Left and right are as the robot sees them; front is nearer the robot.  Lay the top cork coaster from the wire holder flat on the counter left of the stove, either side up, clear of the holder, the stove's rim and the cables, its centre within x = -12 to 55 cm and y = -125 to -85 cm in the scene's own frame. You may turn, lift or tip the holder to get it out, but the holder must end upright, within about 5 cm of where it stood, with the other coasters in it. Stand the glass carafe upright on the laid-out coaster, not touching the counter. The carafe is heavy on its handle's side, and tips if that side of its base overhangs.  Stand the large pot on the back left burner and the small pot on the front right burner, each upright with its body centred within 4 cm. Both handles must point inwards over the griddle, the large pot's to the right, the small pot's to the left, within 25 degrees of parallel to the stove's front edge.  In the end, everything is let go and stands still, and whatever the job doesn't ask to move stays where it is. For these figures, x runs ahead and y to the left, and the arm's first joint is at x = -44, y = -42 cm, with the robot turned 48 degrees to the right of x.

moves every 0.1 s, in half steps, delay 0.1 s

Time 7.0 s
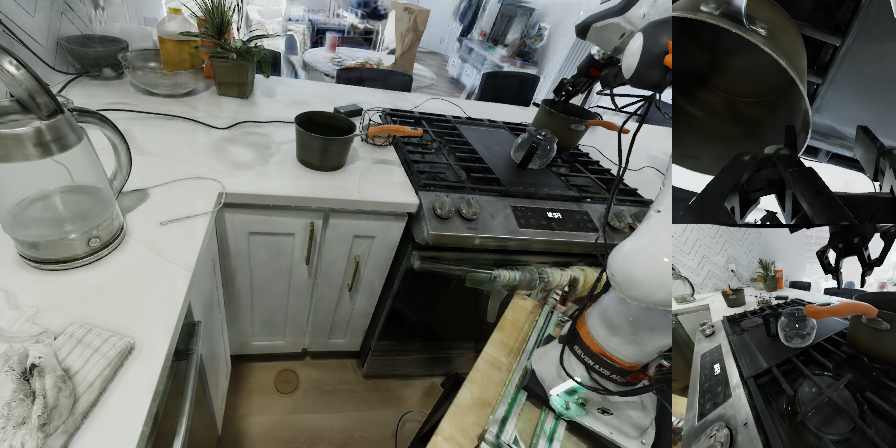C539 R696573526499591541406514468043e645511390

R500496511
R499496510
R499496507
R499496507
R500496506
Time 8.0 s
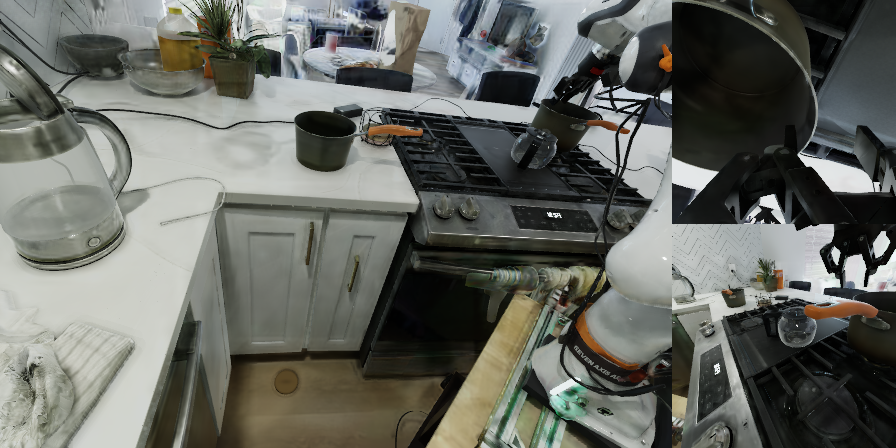C539 R696572528497591541407513466043e647513392

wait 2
R503522506
R506544514
R506564523
R507574533
R509562534
R509548534506502497500
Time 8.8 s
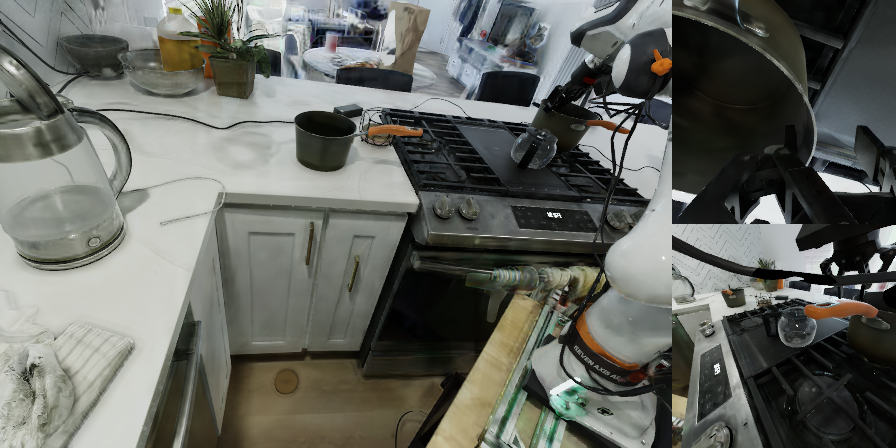C539 R696581530495592539407510465043e647515395

R507524527507502496500
R508506520507502496500
R507496516507502496460
R506492511506500497460
R507494510506500497460
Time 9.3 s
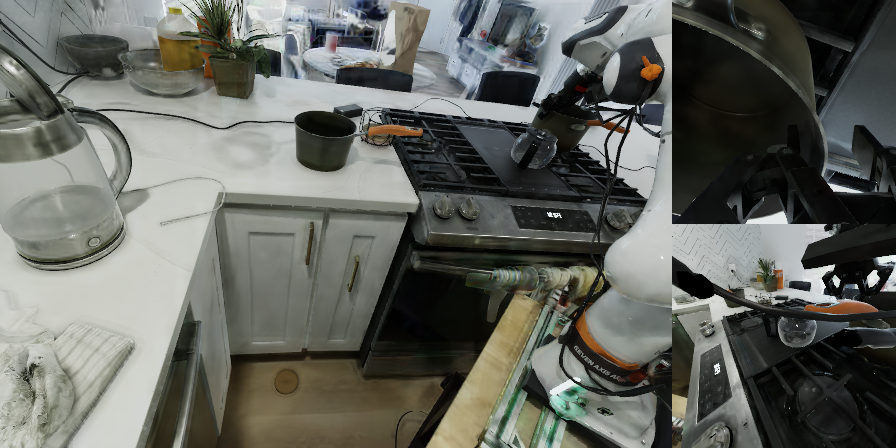C539 R696586532496592540407511465030e647518397

R506496508506502497470
R504498507504502499480
R500500503501500499490
hold
hold
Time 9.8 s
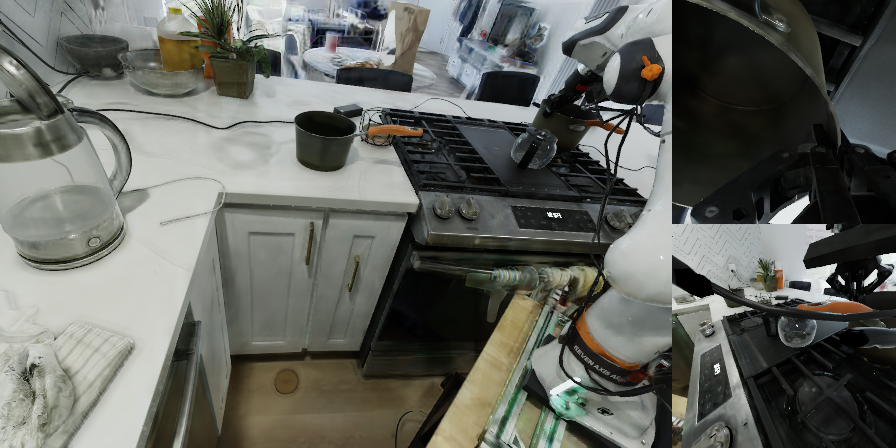C539 R697585533497591542407513466004e648518397

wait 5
R500490497
R500480497
R497462489
R494442480
R493422470
R490404459
R491412460
R493428462
R496448467
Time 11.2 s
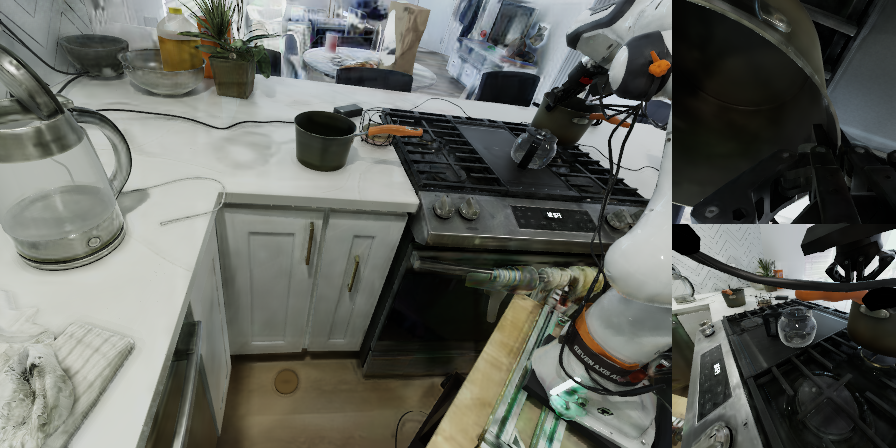C539 R696579533497590543407514465004e647516395

R500464472
R500468475
R500468477
R500466480
R499472484
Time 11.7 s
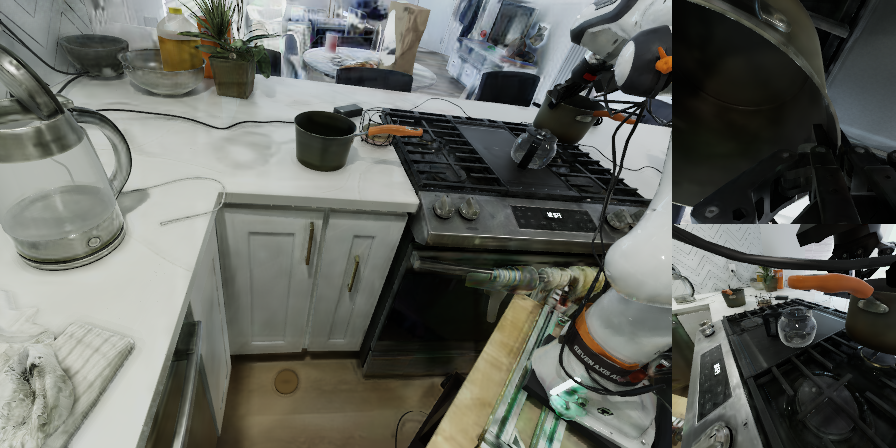C539 R695576530497591542407513465004e647514393

R501484490
R501496496
R501506501
R501510504
R500506506
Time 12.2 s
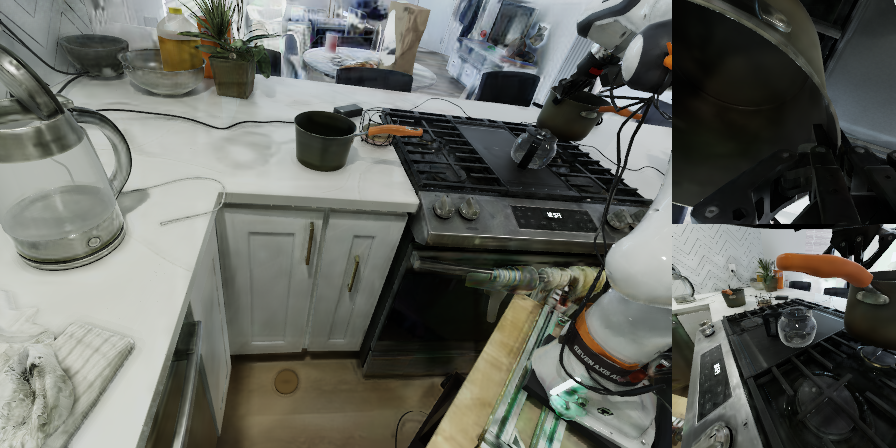C539 R695572528497591542407512466004e647512391

R501502507
R503500508
R503500508
R506500508
R506500508
R504500507
R487486504501490499496
R469472500501480499496
R443452494501464499496
R421438486500452500496
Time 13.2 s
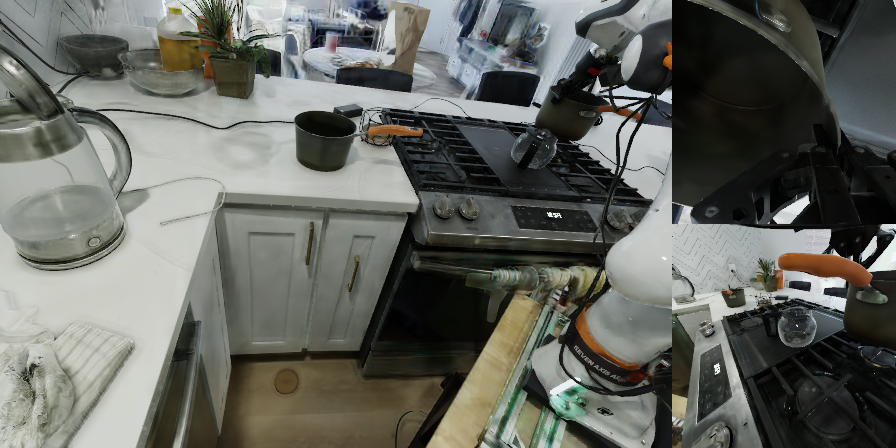C539 R694572529496591542408513463004e647512391

R405434476500444503496
R401434469499442504496
R428450470499456504496
R426462469499454504496
R424472469500450503496
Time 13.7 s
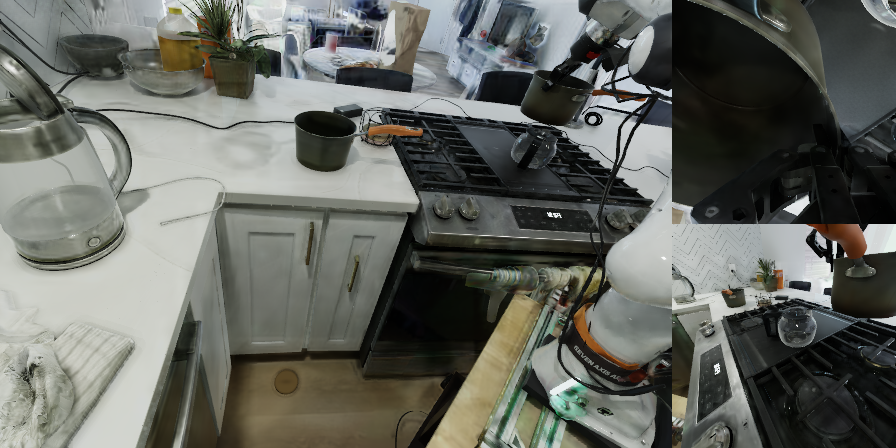C539 R678562527485591538423514438004e646509388

R438480475500460503496
R428484473501458504496
R417484470500454506496
R432486472500460506496
R422488470500456506496
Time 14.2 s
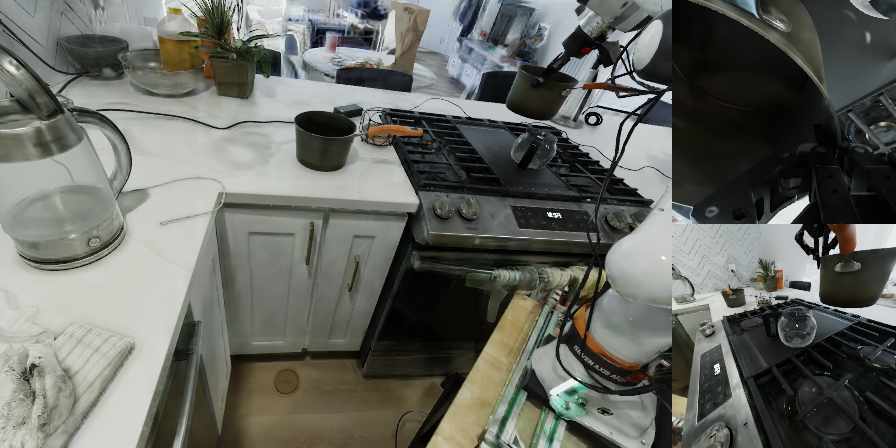C539 R665561524477592533440513421004e645508387

R415490469500452506496
R429490472500460506496
R419494470500458506496
R415496469501454504496
R426496472503460506496
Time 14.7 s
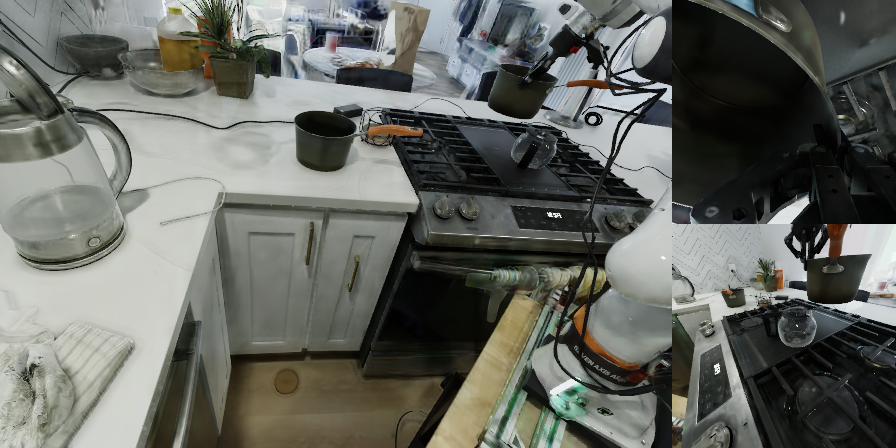C539 R653563521470592526459513410004e644508387

R418498469500458506496
R412500466500454506496
R425500468500460506496
R418502469501456504496
R412506469501452504496
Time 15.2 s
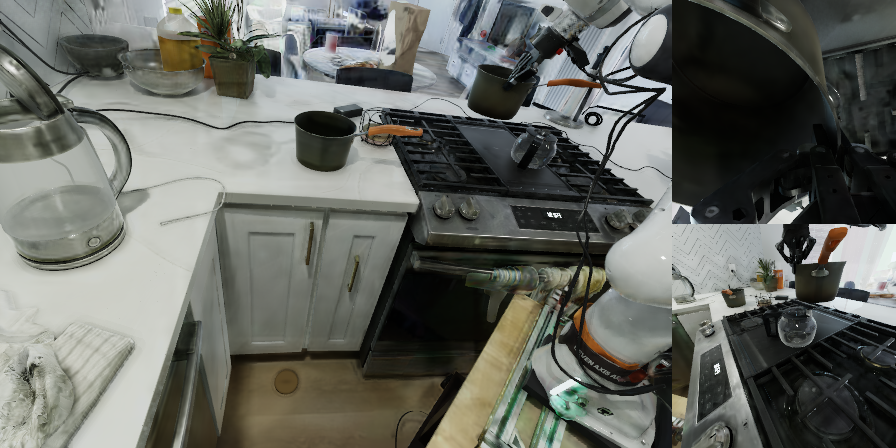C539 R641565518465592519478512403004e643508387

R426504472501460504496
R419510473500458506496
R417516473499454504496
R429514477499460504496
R424522480500456503496
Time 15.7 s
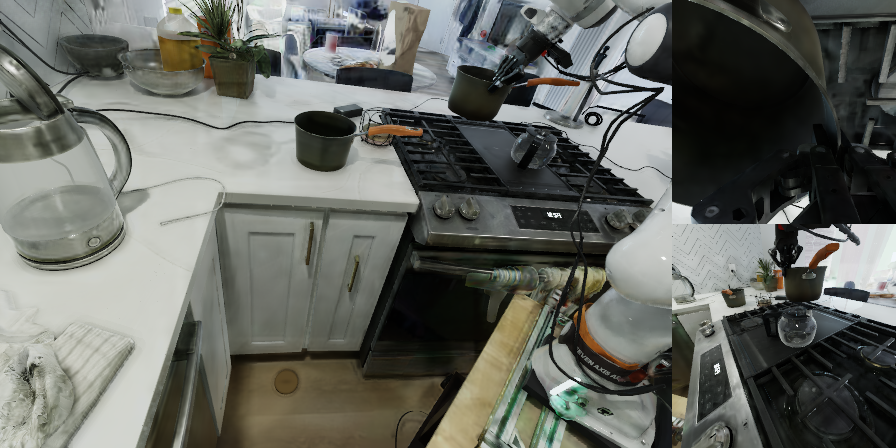C539 R628568514461592510501512401004e641509388

R419526482501454504496
R432520483501460504496
R428526482500458506496
R429526480499456504496
R439520482500462506496
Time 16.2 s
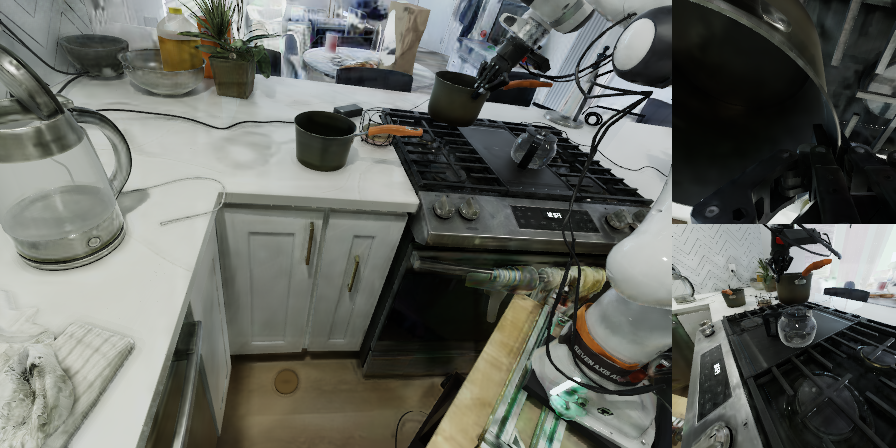C539 R616574512461592502523511403004e638511391

R446524486500468506496
R456526487500472506496
R466522489500478506496
R473522490500482506496
R480518492500488506496
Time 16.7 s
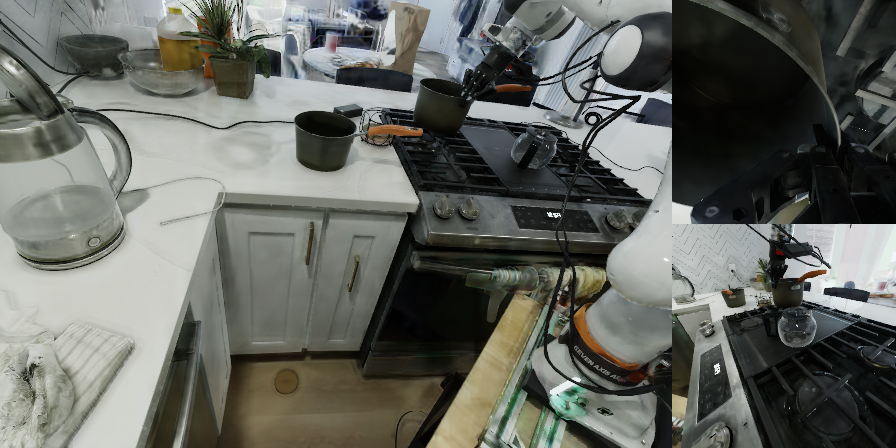C539 R609581510461592495537511408004e637514393

R484514493500490506496
R486514494501492507496
R486512494501492507496
R486512494501494507496
R486514494501494507496
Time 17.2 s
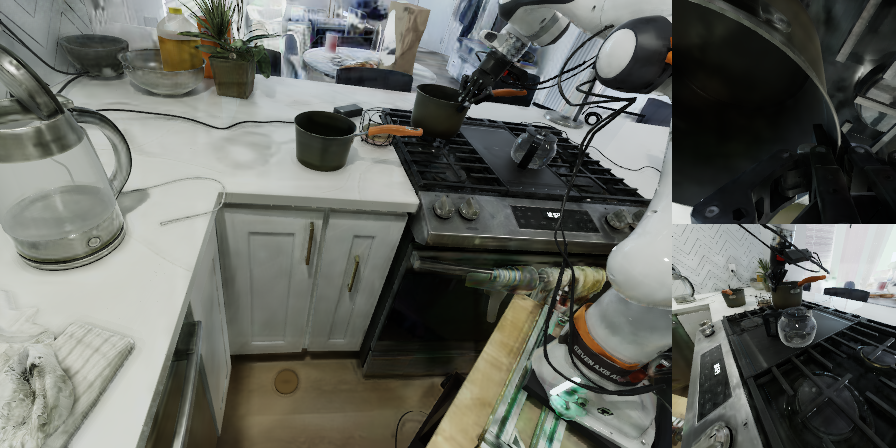C539 R609584510462592494539510408004e636515394

R486516494501494507496
R486516494501494507496
R484514493501496507496
R483514492501496507496
R484514490501496507496
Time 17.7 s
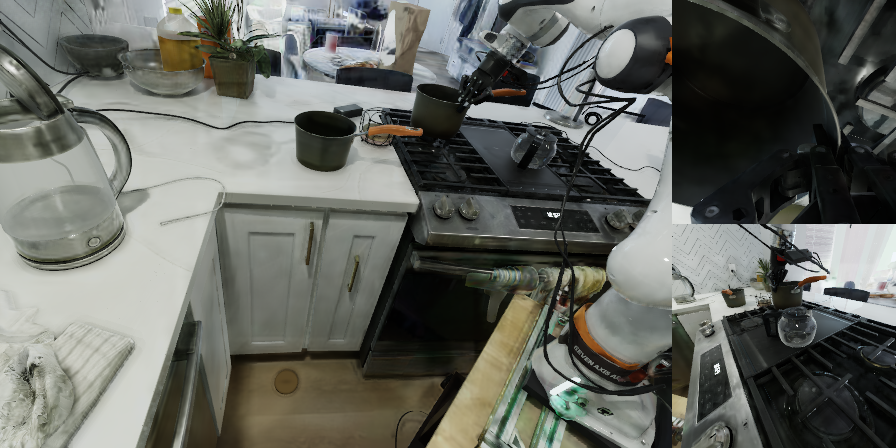C539 R609585510462592494540511409004e636515394

R486512489499496507496
R487508487499498507496
R490506487497498506496
R492506489497500506496
R493506490
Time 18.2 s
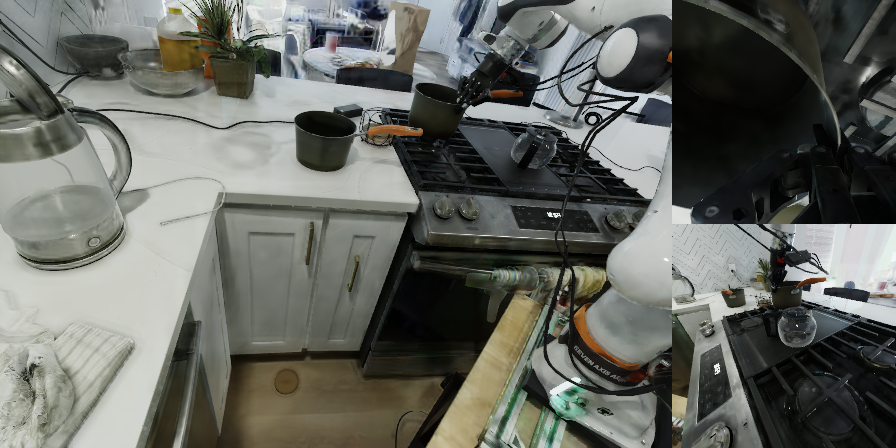C539 R607585510460591495541513410004e636515394

R496506490
R497506492
R499506493
R500504492
R500504492
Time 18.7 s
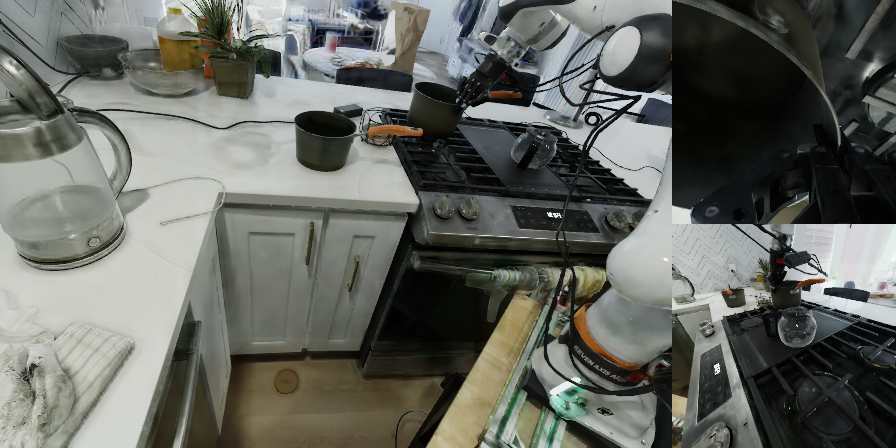C539 R607586510458591495540514409004e637515394

R500504492
R500504492
R501504496
R503504497
R506504500
R506504500
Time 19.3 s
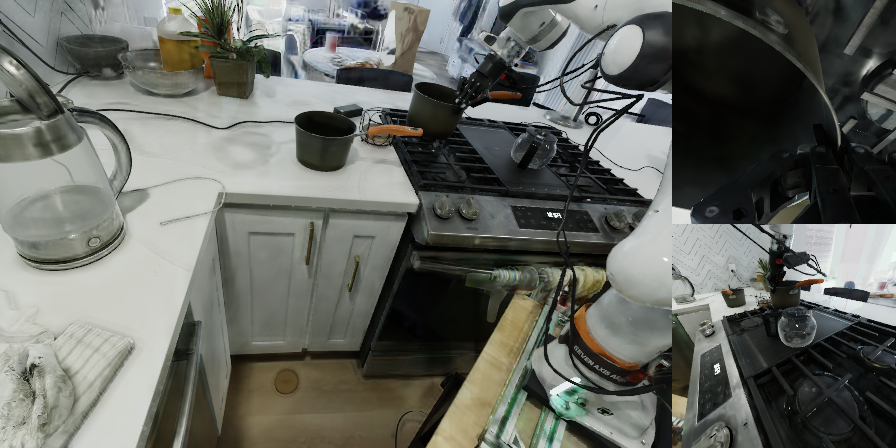C539 R606586509458591494540513409004e637514393

R506504500
R506504500
R506504500
R506504500
R504504501
R504504501
R504504501497500497540
R504504501497500497540
R506504503499500499538
R507496510503500497528
R507488513506502497519
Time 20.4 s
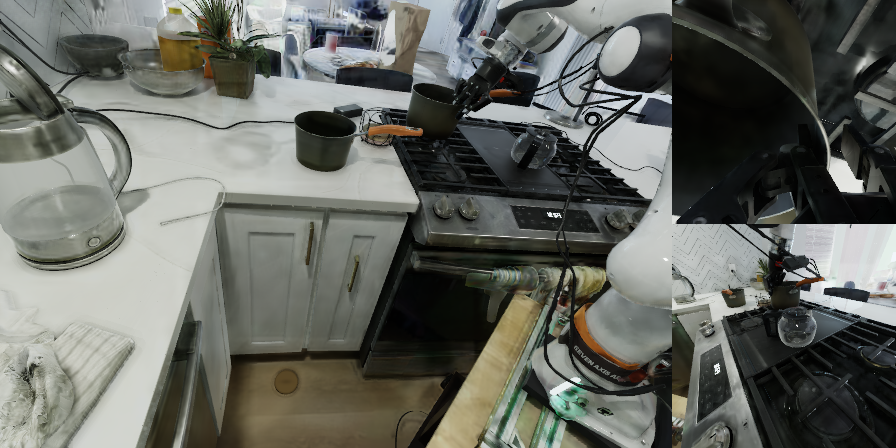C539 R606588507458590491541510409030e636515394

R506482514506502497509
R506482514
R503486511
R501492507
hold
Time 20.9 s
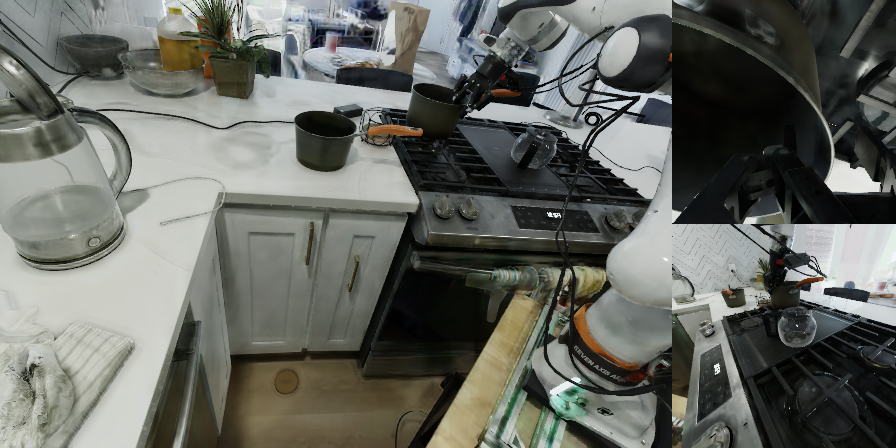C539 R607586509459591493541512410044e637515394

hold
hold
hold
R510476501
R523448503
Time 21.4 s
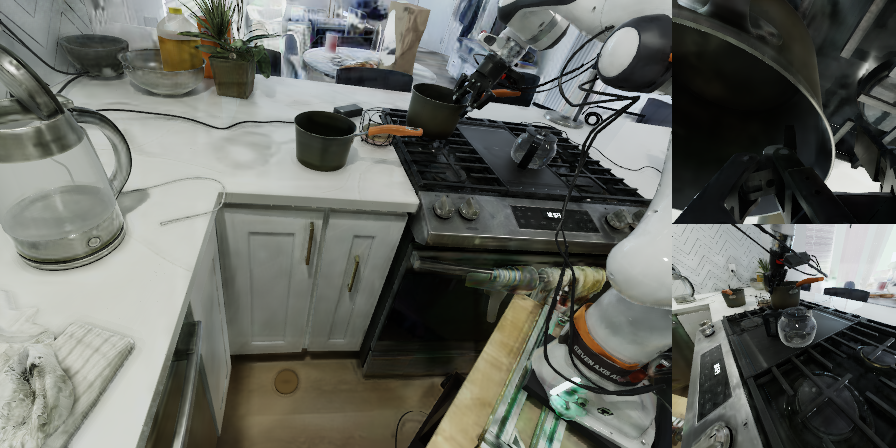C539 R607586509459591493541512409044e637515394

R504432476503500497500
R484424442501500496500
R459440417500500494500
R439460400499500493500
R429482395500500492500
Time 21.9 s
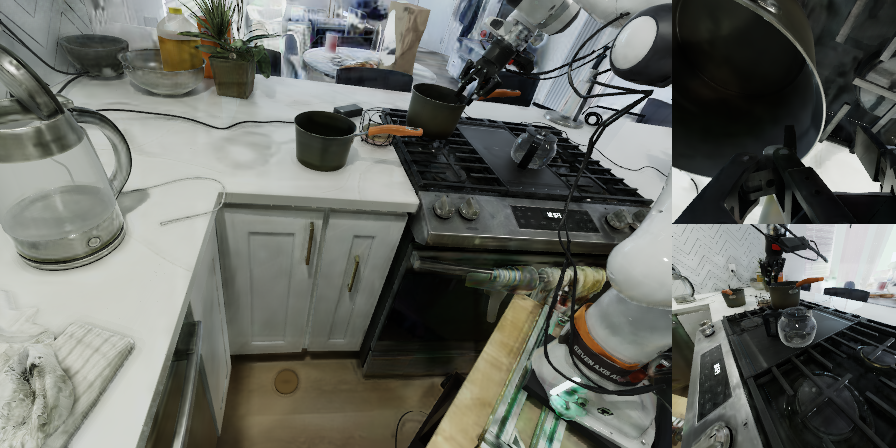C539 R605574505462592496540513409044e636509388

R448498419501500493500
R446506424501500493500
R445508428503502494500
R435506426504502493500
R448504439503502494500
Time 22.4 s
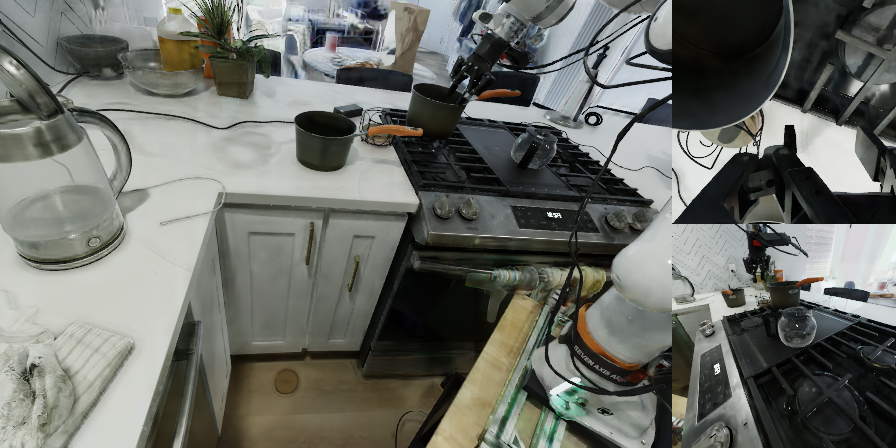C539 R593573493467594498540512409044e633502377

R442504439503502494500
R439504442504502493500
R429506441504502493500
R445506451504502496500
R441506449504502496500
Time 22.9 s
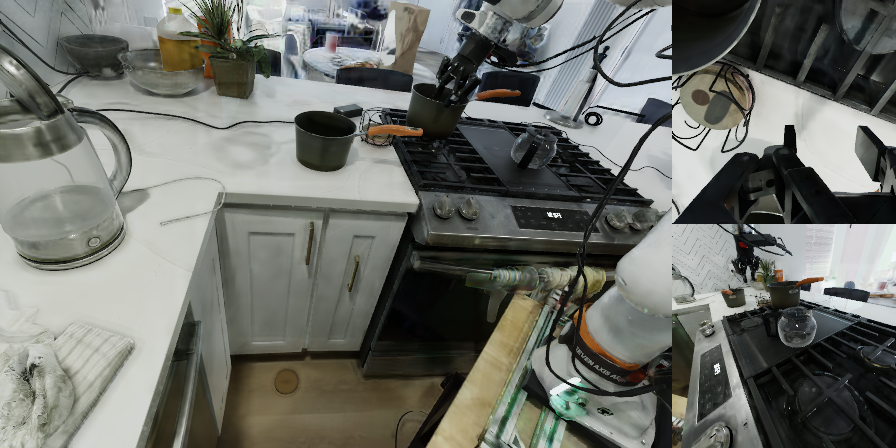C539 R582573486471596499540512409044e632499370

R439506451504502493500
R428508448506502492500
R442506456504502493500
R439508456503502494500
R438508458503502494500
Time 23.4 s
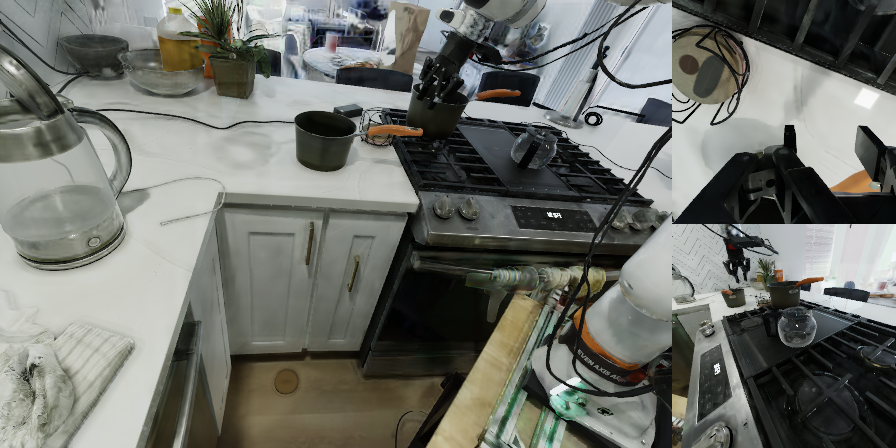C539 R570574478475597502540512409044e630497366

R429510455504504493500
R443508463504502493500
R439508459504502493500
R436508459504502493500
R428510456504502493500
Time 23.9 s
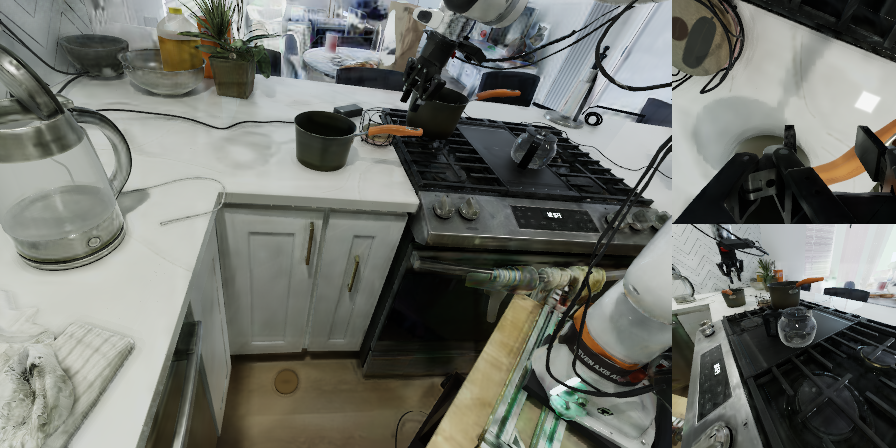C539 R556575472480598504539512409044e627497364

R445508465504502496500
R441512463503502494500
R438514463504502493500
R426518460506502492500
R439516470503502494500
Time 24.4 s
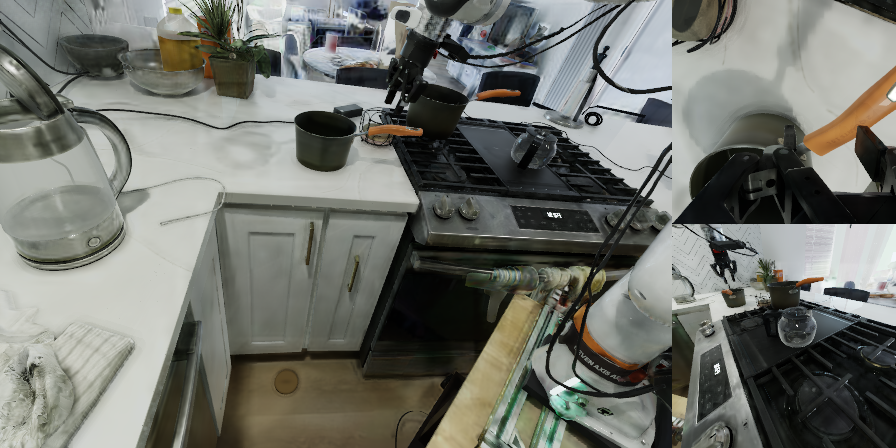C539 R544575464484598507539513409044e624497362

R435520469503502494500
R434522470503502494500
R422522468503502492500
R435518477503502494500
R429520475503502494500
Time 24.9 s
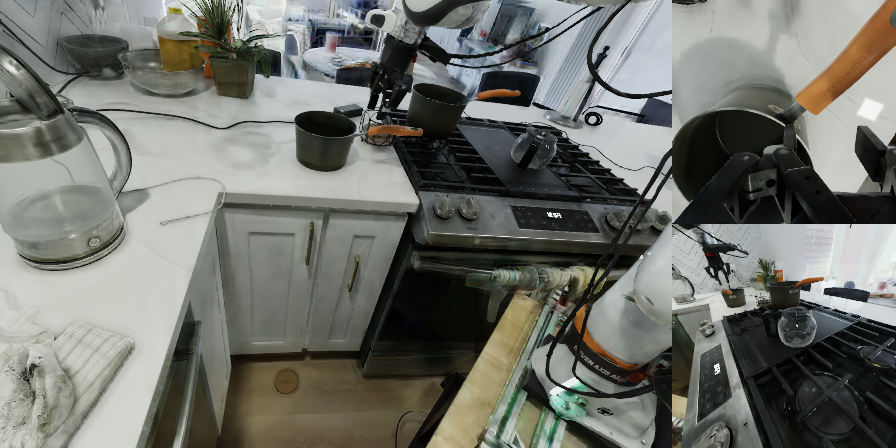C539 R532577456488599509539513409044e621498362

R434522476501502493500
R435522475503502492500
R438522475501502493500
R455518483
R465514487
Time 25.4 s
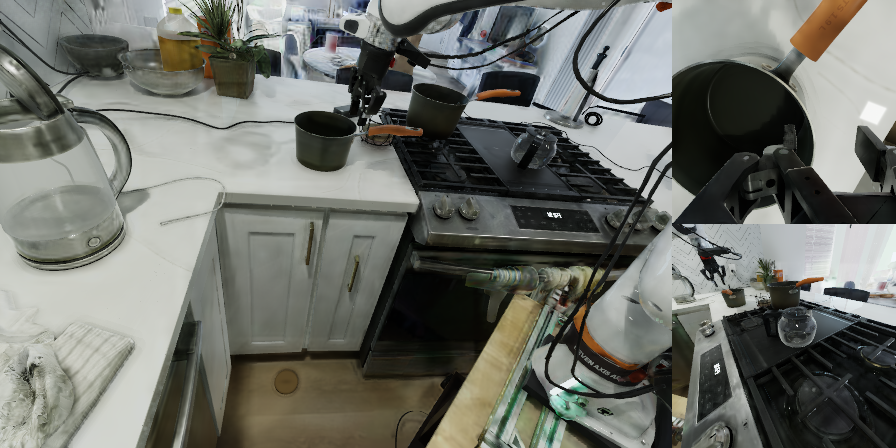C539 R522580450491599511538514409044e617499363

R472512492500502494500
R475512492
R475512489
R476512487
R479512490
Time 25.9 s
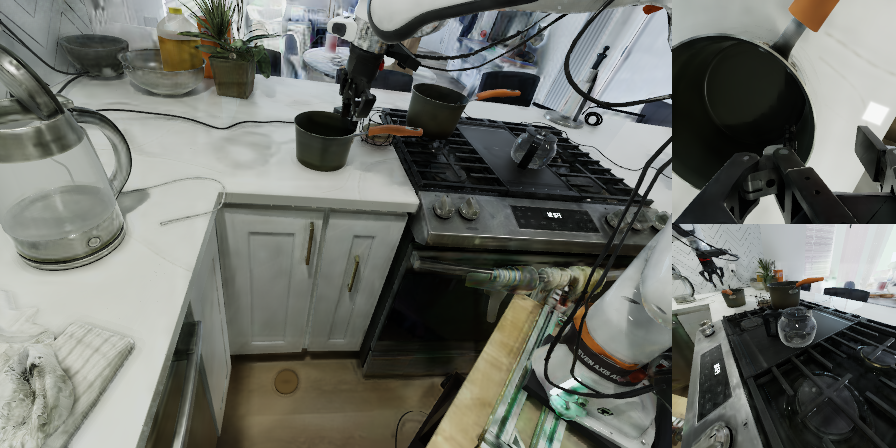C539 R517581449492599512538514409044e614501363

R479510490497500494500
R479512490499500493500
R483510492499502493500
R490510493497502494500
R496508496497500494500
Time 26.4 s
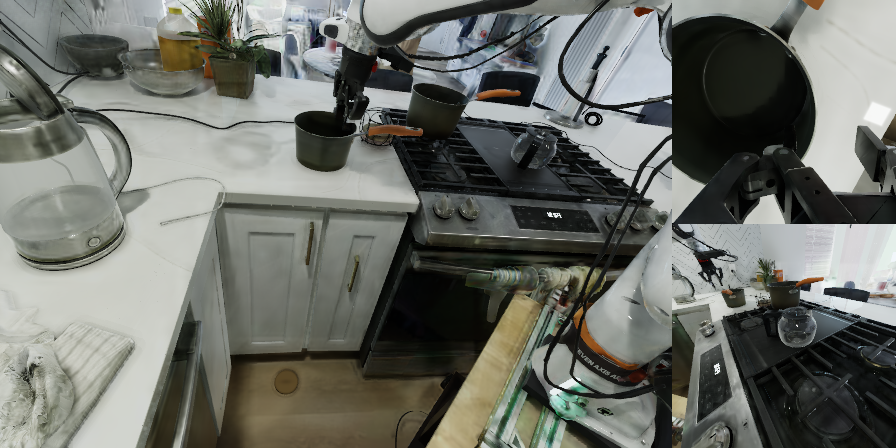C539 R514582447493599513538515409044e613501364

R500506497
R501506499
R500506497
R500506497
R497504497
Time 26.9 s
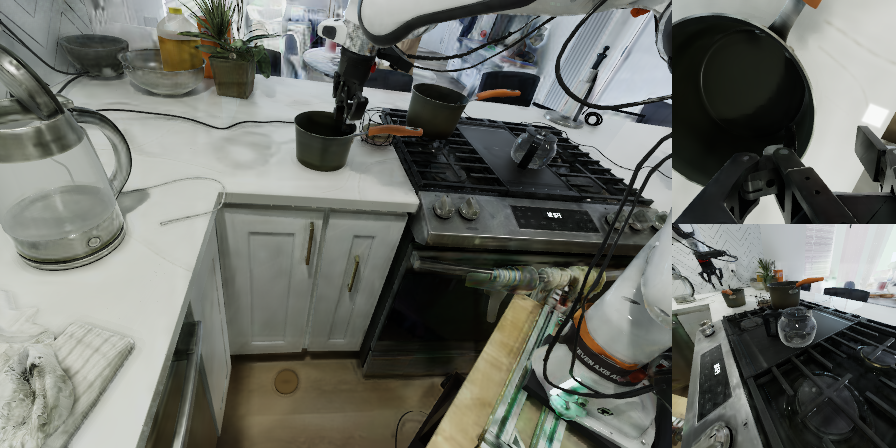C539 R514583447495599513538514409044e612502364

hold
hold
hold
hold
hold
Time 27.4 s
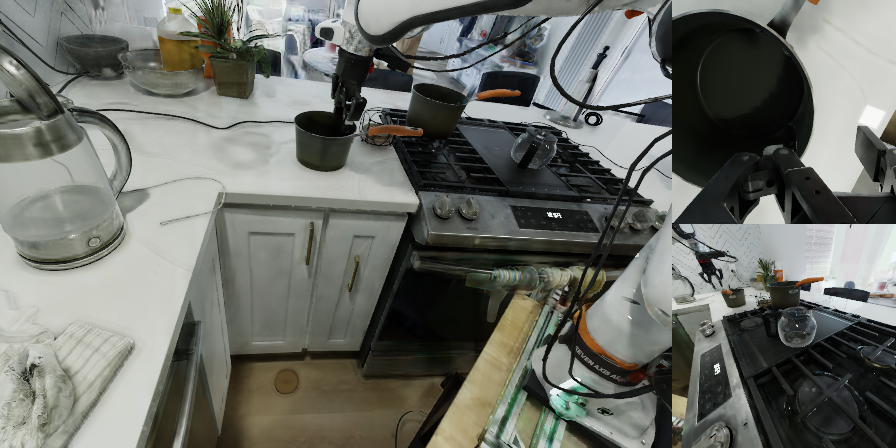C539 R514583447496599512538513409044e611503365

R501520504
R503540508
R500558511
R500570514
R497570517
R499566516
R500552514503500506500
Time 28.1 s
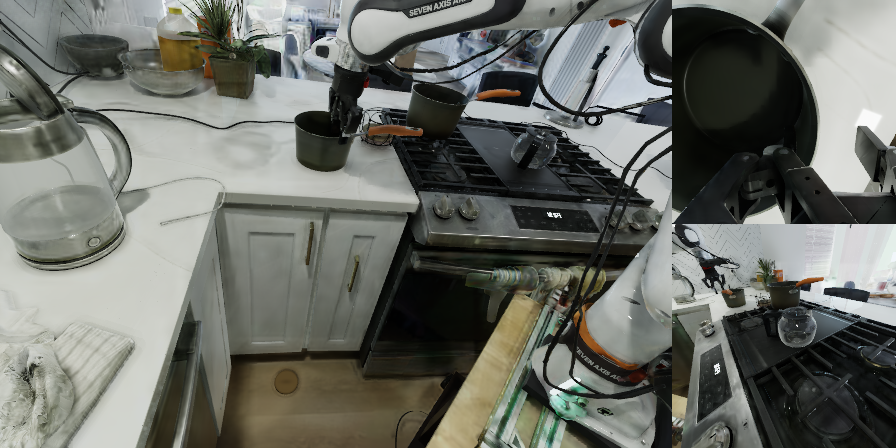C539 R514593448498599510539511408044e609505367

R501540513503500506500
R503524511503500506500
R504512510503500506500
R504506510503500506460
R504504510503500506460
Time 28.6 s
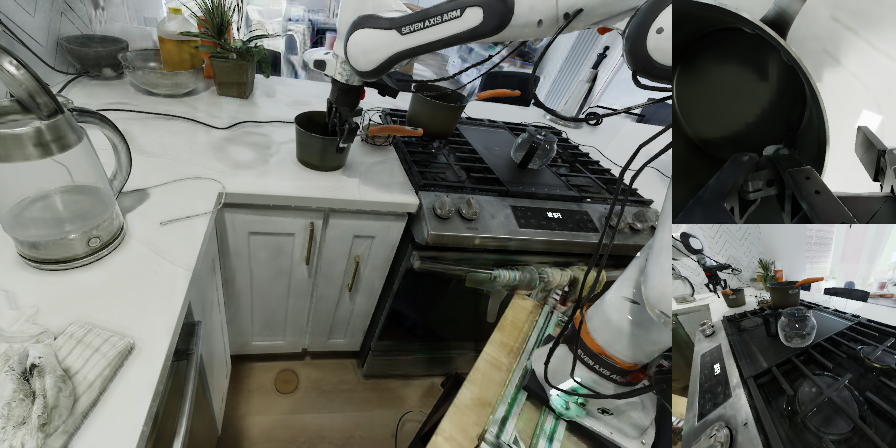C539 R513598448498599510539510408040e607506369

R504504510503500506460
R503504508503500506469
R506504506504500504479
R506502500503500503489
R507498496
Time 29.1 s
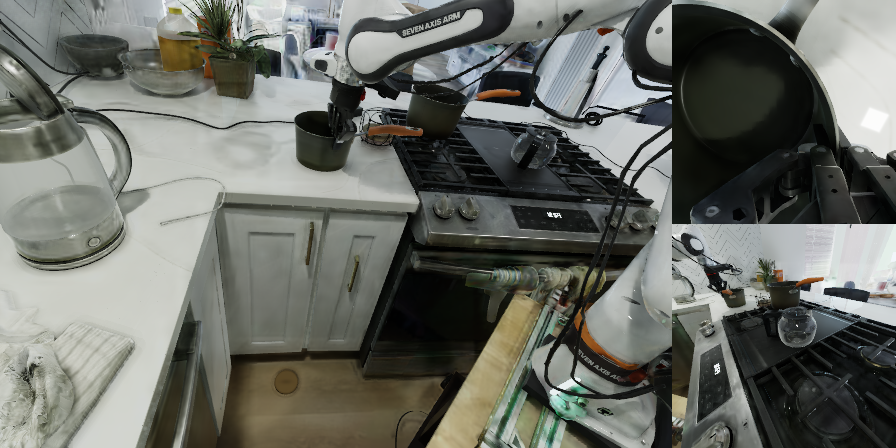C539 R513599450496599511538512408004e608506369

R507498496
R507498496
R507498496
R506498497
R506498497
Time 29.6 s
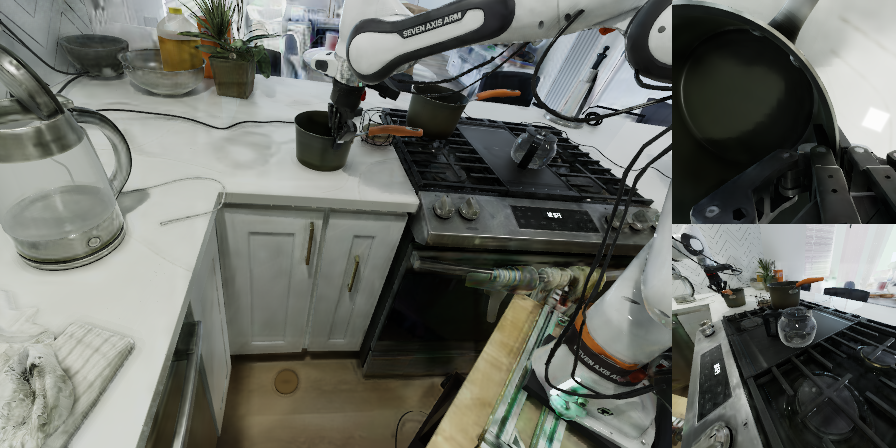C539 R513599450495599512538513409004e608506369

R506498497
R506486497
R504472499
R503446500
R500422500
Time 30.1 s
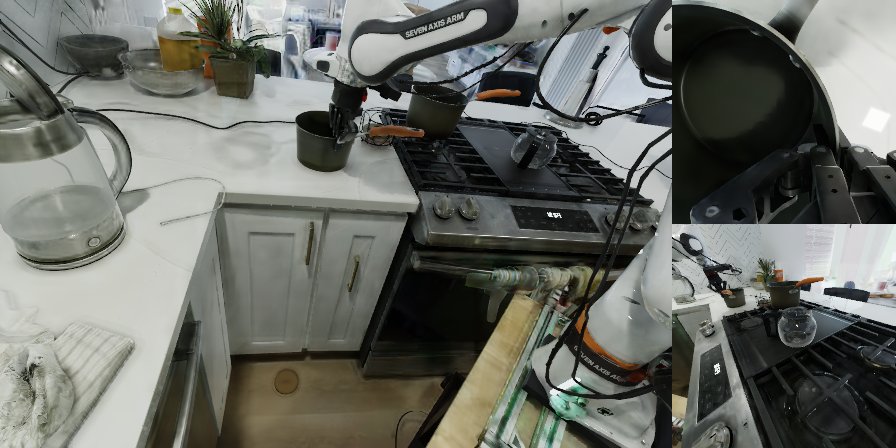C539 R514599449495599512538513409004e609505368

R500398500
R497380500
R494400500
R492428500
R490456499
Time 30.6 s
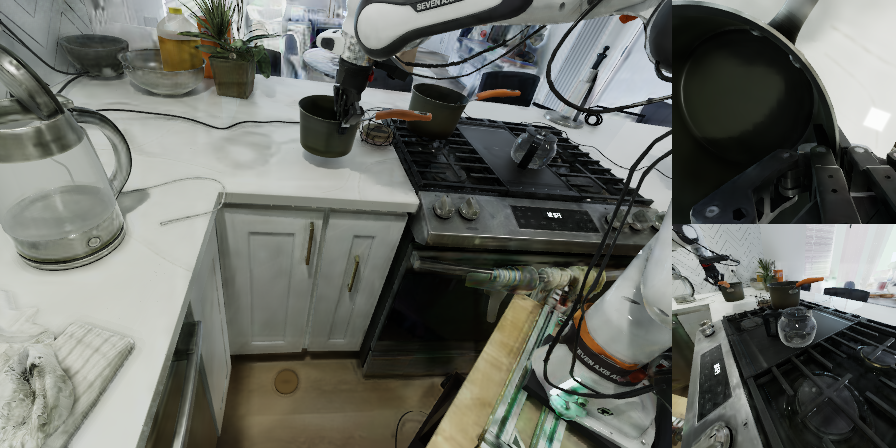C539 R515586449495599513537514408004e611503366

R489474500
R489476500
R487476499
R486476500
R484480501
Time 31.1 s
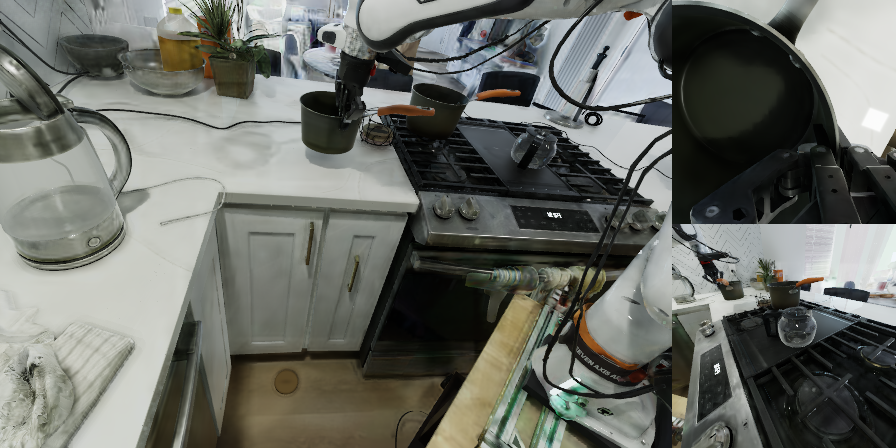C539 R515584449496599513537513408004e611503366

R487490504
R490498504
R494504503
R499506501
hold
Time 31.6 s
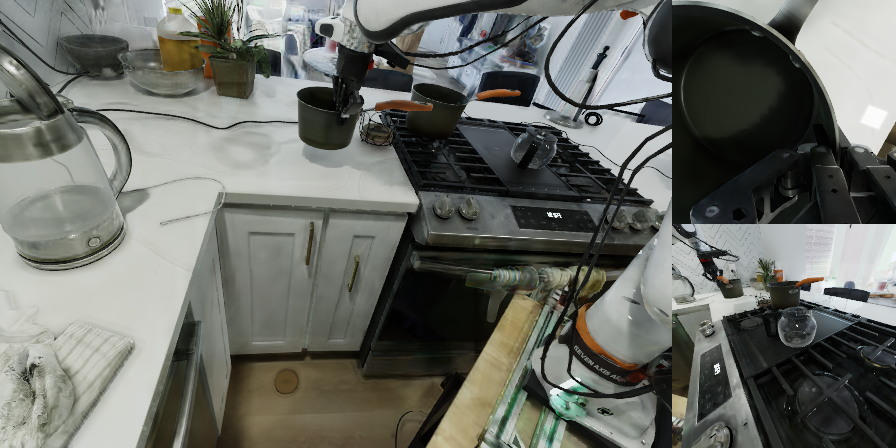C539 R514582449495599512538513409004e610503366

hold
hold
R503496500
R503496500
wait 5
R533492499500510500496
R561486499500520500496
R564486499500522500496
R582484494500528500496
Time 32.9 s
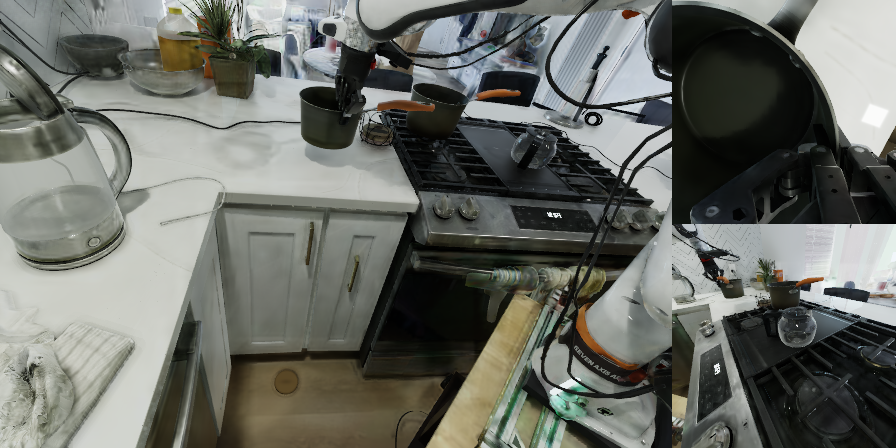C539 R516581451495599512536513407004e612503366

R592482490500532500496
R602484486500536500496
R585488486500532500496
R588488486500532500496
R591488486500534500496
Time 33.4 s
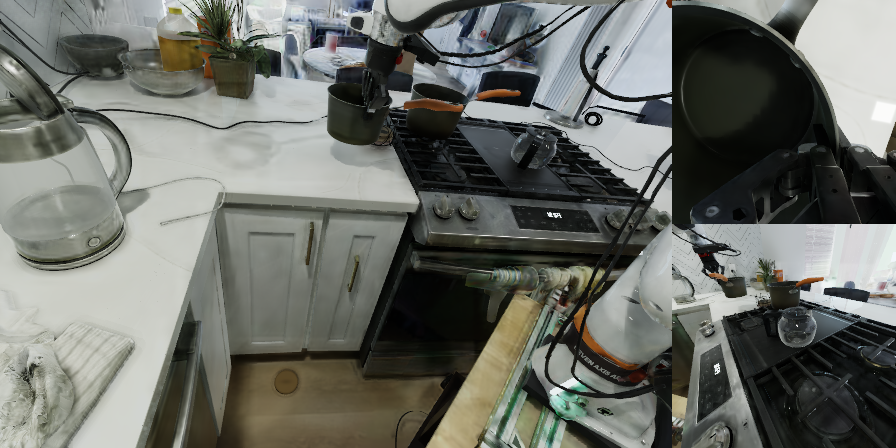C539 R531577452497599512520513403004e619498361

R598486487501538499496
R582490486501532499496
R586488487501532499496
R591486489501534499496
R599484491501538499496
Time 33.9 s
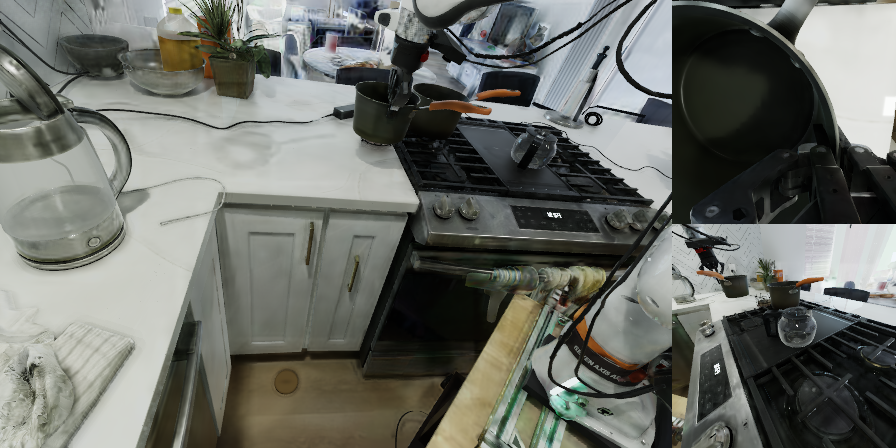C539 R547574452500599512501512401004e627494355

R583488493501532499496
R585488494501532499496
R588488494501534499496
R596486494501536499496
R581488496501530499496
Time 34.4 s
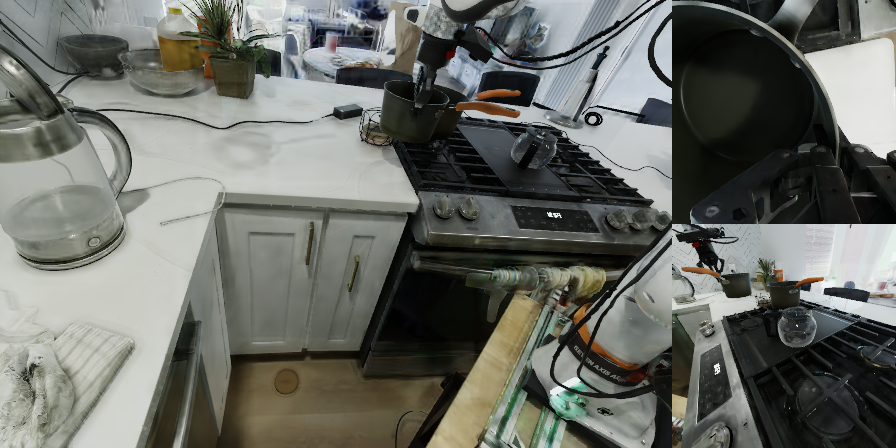C539 R560571453501599512485512402004e632492350

R583486496503532497496
R586486496503534497496
R596486497503538497496
R581488499503532497496
R586488501504532496496
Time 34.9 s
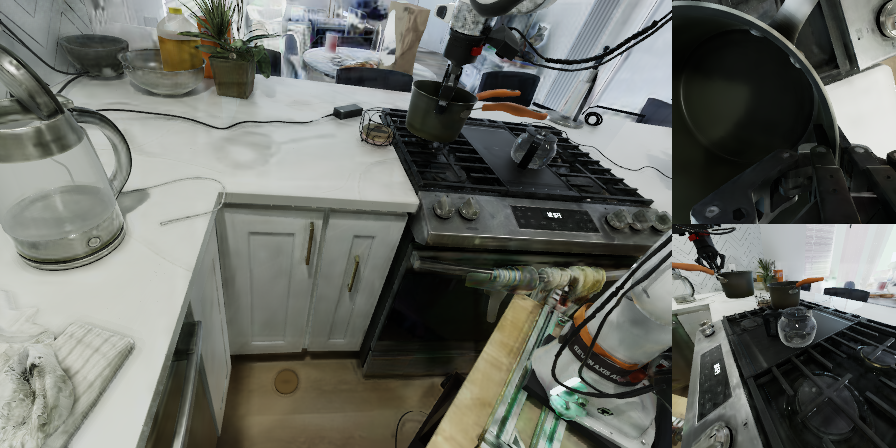C539 R575568454503599510467511406004e637491345

R589486501503534494496
R599486503503536494496
R583488501504530493496
R586486504504530493496
R589486504504534493496
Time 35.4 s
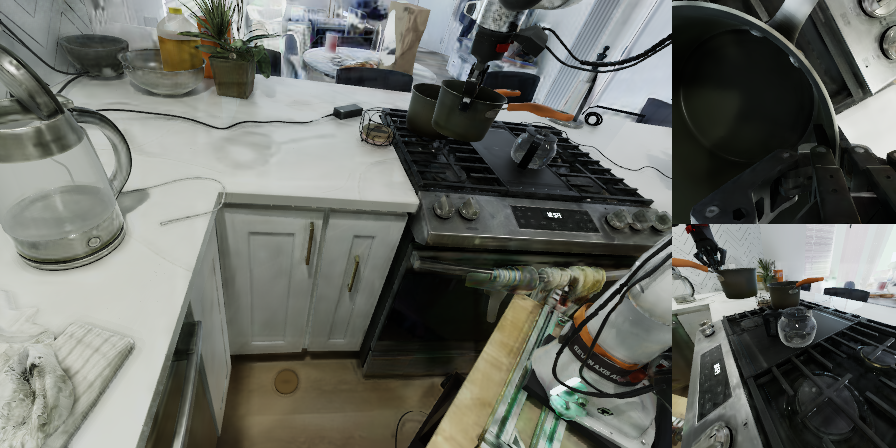C539 R591565455504599509450510414004e642490341

R599484506504536493496
R585488506504530493496
R588488506504532493496
R589486504503534492496
R598486507503538492496
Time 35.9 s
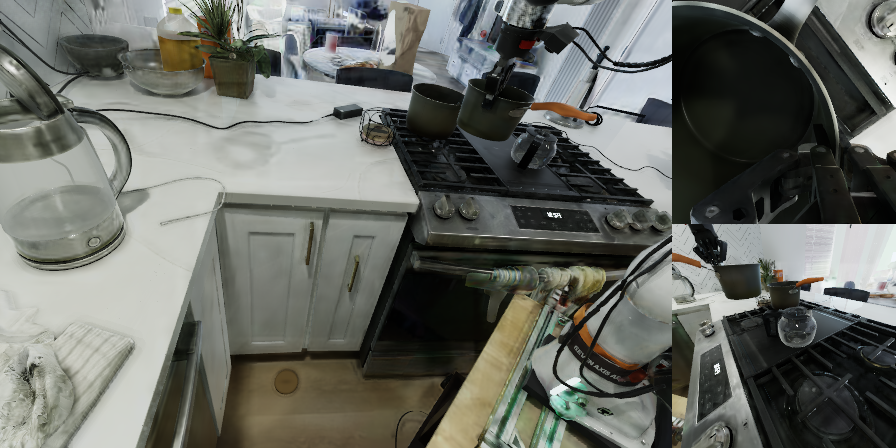C539 R604562457505599509437510423004e644490339

R582488506503530492496
R585486508501532493496
R588486508501534493496
R598482510503538492496
R582484511503530492496
